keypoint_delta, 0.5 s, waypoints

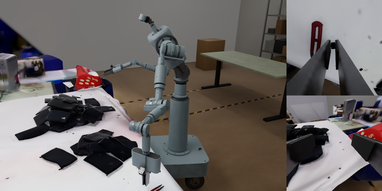R -379 653 2437, -94 34 -6, -6 1 100, 88. L 13 872 1076, 0 100 -1, -85 0 52, 10. Base. Head 0 66. Camera 912, 0 34 94, 100 0 0

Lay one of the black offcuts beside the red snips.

R500500500500499500501500500 L501516499509501495493501505 B500500499
